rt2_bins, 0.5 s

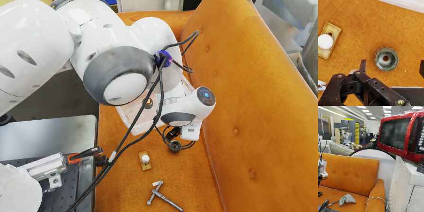R 494 286 130, -19 19 -96, 82 58 -5, 82. Camera 360 -199 984, 7 60 -79, 99 -12 0

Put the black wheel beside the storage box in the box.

0 130 121 113 126 129 136 16
